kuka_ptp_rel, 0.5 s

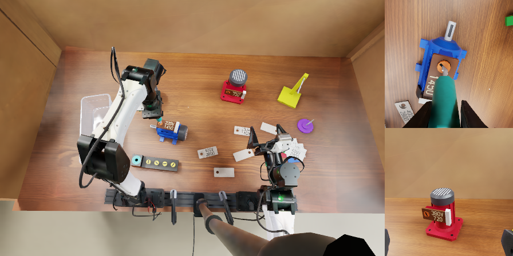R joints 0 1 2 1 -9 3, 242 -223 224, 99 15 3, 15 -99 -7, 95. L joints -13 97 88 -81 0 -108, 301 182 190, 1 -2 -100, 99 11 1, 22. Camera -37 23 930, 36 2 -93, 4 -100 -1

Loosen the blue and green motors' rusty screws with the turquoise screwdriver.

L: PTP_REL {A1 0.03, A2 0.33, A3 3.03, A4 -2.76, A5 -0.05, A6 2.55}
L: GRIP(0.0)
